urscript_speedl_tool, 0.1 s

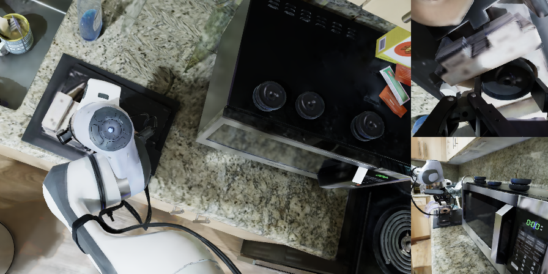R -75 917 237, -20 94 28, -80 1 -59, 61. Camera 1006, 24 95 22, 97 -24 0

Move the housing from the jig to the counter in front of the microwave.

speedl(in_tool([-0.027, 0.000, -0.067, -0.08, 0.00, 0.03]), a=5)
rq_move(194)
